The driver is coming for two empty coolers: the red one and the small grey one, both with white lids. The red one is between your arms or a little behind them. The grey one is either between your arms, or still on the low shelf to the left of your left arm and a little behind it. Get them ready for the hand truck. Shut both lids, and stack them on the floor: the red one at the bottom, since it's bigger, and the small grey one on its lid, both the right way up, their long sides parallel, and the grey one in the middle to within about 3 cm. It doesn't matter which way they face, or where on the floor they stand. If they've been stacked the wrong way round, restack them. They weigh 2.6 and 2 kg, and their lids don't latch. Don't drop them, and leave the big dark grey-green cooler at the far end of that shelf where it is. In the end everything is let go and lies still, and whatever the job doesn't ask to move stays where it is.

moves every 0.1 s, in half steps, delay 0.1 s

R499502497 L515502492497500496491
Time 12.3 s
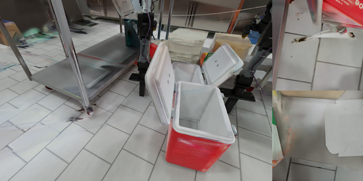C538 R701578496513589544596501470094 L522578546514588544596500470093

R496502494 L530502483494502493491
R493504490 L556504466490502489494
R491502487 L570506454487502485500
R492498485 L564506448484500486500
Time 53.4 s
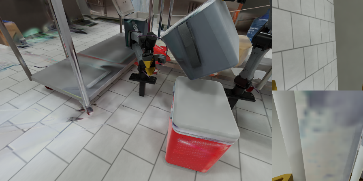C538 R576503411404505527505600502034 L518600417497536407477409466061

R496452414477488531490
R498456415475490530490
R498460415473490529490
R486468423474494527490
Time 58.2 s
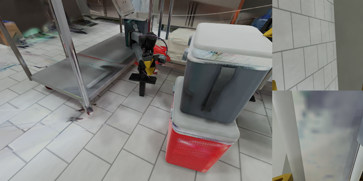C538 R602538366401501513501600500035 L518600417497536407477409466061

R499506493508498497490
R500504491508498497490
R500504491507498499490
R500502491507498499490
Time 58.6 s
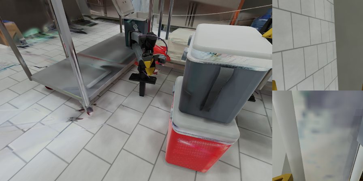C538 R602539366401502513502600499035 L518600417497536407477409466061

R499502493507498499490
R499502493507498499490
R499502493507498499490
R499502493507498499490
R499502493507498499490
R499502493507498499490
R499502493507498499490
R499502493507498499490
R499502493507498499490
R501502494507498499490 L511498501500498500495
R501502494505498498490 L520494500499494502495
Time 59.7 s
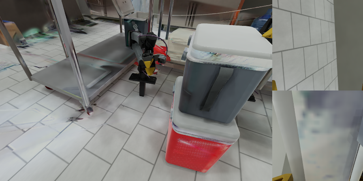C538 R601539366401501513501600499035 L518600417497536407477409466060

R500502496505498498490 L539488503496492503500
R500502496 L545480503494492504500
R500502496 L557470505489492506500
R500502496 L557458507485494504500
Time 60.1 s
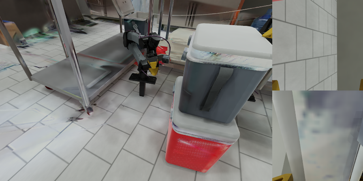C538 R601539366401501514501600500035 L527601418507537407483409462057

R500502496 L560446508480496504500
R502502496 L559438510478500501500
R502504496 L538438504479506497500
R501504498 L537440506478508494500
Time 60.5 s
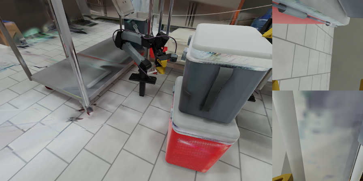C538 R601539366401501514501600500035 L541600422518535408495407463057

R501504498 L540440510478508494500
L552440516480502495500
L558440518480502495500
L555440519481502493500
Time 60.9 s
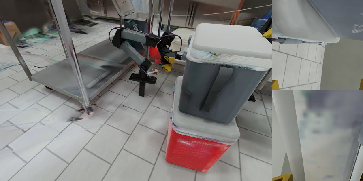C538 R601539366401502514502600500035 L551597425522531407500405469057

L558442523481502493500
L561442520481502493500
L565442517481502493500
L566442515484502492500
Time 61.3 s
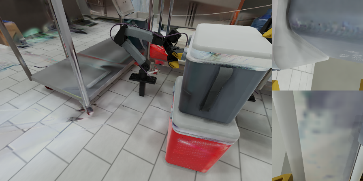C538 R601539366401502514502600500035 L563593429527526407504403474057

L567442503485502495500
L571442489486502496500
L571442480487504499500
L560448462489502499500
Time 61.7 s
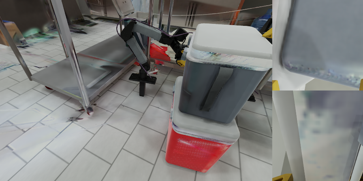C538 R601539366401502514502600500035 L576590430530523407507403478057

L546452444489502499500
L519460440492502498500
L508464451493498497500
R500502500503496499490 L496468465495496497500
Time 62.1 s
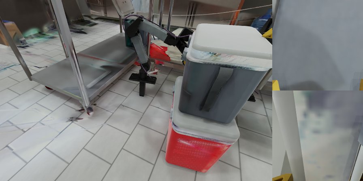C538 R601539366401502513502600500035 L582588424528521406509402481057

R497502501503494499490 L489472473495496497500
R496502498502490501490 L480476477
R495502497502488501490 L472478480
R495500497500490500490 L475482488
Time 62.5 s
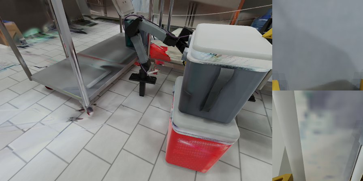C538 R601539366401502511502600501035 L581586418529520406508402482057

R494500495499490502490 L476488489
R493502492499488502490 L481490489
R493502490499488502490 L477492487
R495502491499490502490 L479492488
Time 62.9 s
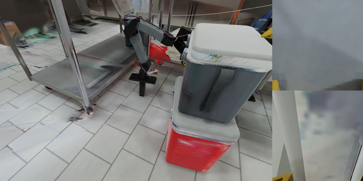C538 R600539366400502509503600502035 L578585417530520407508402482057

R497500492497490501490 L479490488
R497500492497490501490 L477490487
R494500493496490503490 L474490485
R496500494496490503490 L474490485
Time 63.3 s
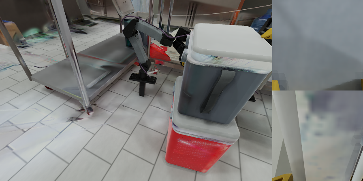C538 R600539365400503506503600503035 L577585415531520407508402482057

R498500495496492503490 L479490488
R499500497496494503490 L484490492
R501498498496496503490 L486490493
R501498498496496503490 L486490493
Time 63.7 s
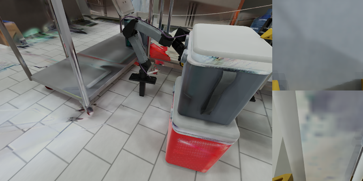C538 R599539364400503503503600503035 L576585415531520407508402482057

R501498498496496503490 L486492493
L487490494
L489490495
L493492497
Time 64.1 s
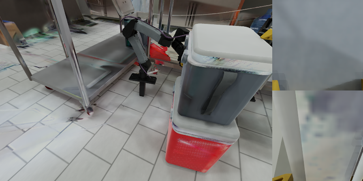C538 R599540364400503502503600503035 L575585414531520407509402482057

L495492497
L496494498
R499496502 L496496498
R499496502 L497498501
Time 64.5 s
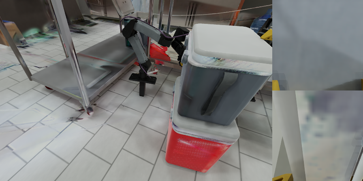C538 R599540364400502501502600504035 L574584414531519407508402483057

R499496502
R501496503496500500539 L496500509
R501496503496500500539 L493500519
R501496503496502500539 L489500541501500498500
R498506504495506497508 L491504557504496500500
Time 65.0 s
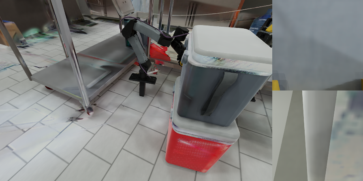C538 R600538363400501499501600504071 L573583414529518406507402484057

R507516494497504496500 L494512579511486505500
R516520490499500497500 L490524586517482510500
R531520504500494496500 L480530579519482516500
R546518519500490496500 L472528569520484518500
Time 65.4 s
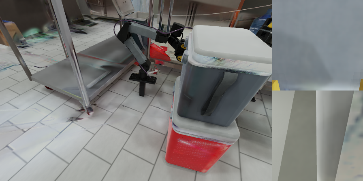C538 R601537364400500497500600502078 L571580425535516408503401484057

R554518545502484496500 L472522546517488519500
R551522557504480495500 L476516533516492518500
R539528545507480494500 L483516523512494517500
R530538525512480493500 L491516518511494514500
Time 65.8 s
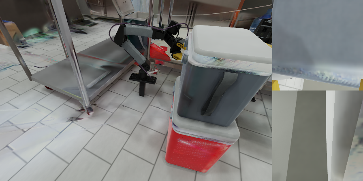C538 R608533373401498490498600496078 L567581432538523411507403478057

R524550505517480492500 L498514514508494511500
R520558496519480491500 L500508513507494508500
R518554495518482491500 L503504512506494507500
R516548494515484492500 L503504512506494507500
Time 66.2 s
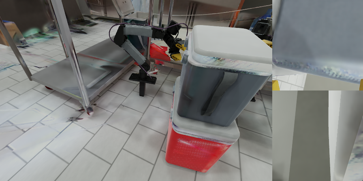C538 R612533379402497481498600496078 L566582432538526411510403476057

R511546490512488493500 L504504511504494506500
R510550489513490491500 L504510506504494506500
R510550489513490491500 L505510504502496505500
R512548493513488491500 L505508504
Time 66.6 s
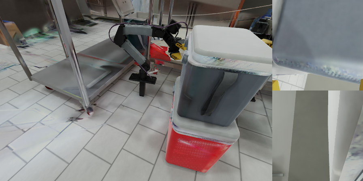C538 R614533380403497476498600497078 L566582433538527412512404475057

R512546497512488493500 L505504503
R508544493511492492500 L505504503
R504546486511494492500 L504502502
R500548480512496493500
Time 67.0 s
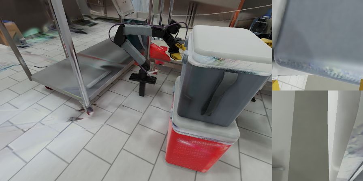C538 R616533382404497472498600497078 L566582434539528412513404475057

R499548479512498493500
R500544482511498492500
R499540484511498492500
R500534487508500493500
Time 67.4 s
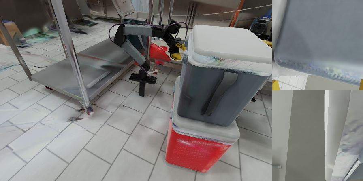C538 R616535381404498471499600499078 L566582434539528413513404475057

R498526490507500494500
R499516493
R498506499
hold
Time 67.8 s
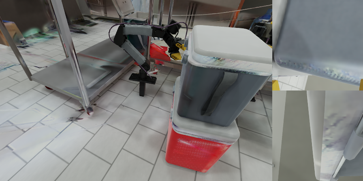C538 R617538380405501470501600501078 L566582434539528413513404475057

hold
hold
hold
hold
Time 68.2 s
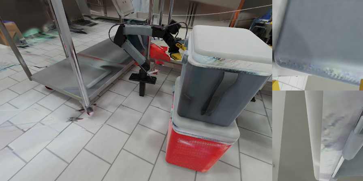C538 R617538380405502470501600502078 L566582434539528413513404475057

hold
hold
hold
hold
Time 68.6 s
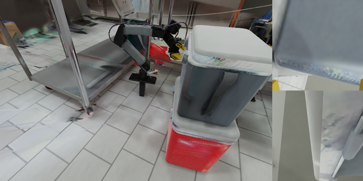C538 R617538380405502470501600502078 L566582434539528413513404475057

hold
hold
hold
hold
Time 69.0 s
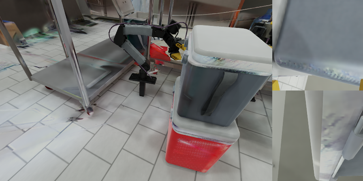C538 R617538380405502470501600502078 L566582434539528413513404475057

done
